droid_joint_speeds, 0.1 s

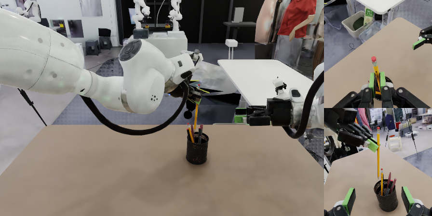R joints 3 4 -12 -131 90 102 -121, 567 -254 217, 29 94 -17, 93 -32 -19, 81. L joints -32 19 -10 -103 -9 173 10, 611 -124 256, 53 -57 -63, -67 -74 10, 6. Camera -108 -11 593, 89 1 -46, 1 -100 -1

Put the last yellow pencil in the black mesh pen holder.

[0.00, 0.00, 0.00, 0.00, 0.00, 0.00, 0.00, 0.00, -0.06, 0.07, 0.04, 0.05, 0.03, 0.07, -0.05, 0.99]
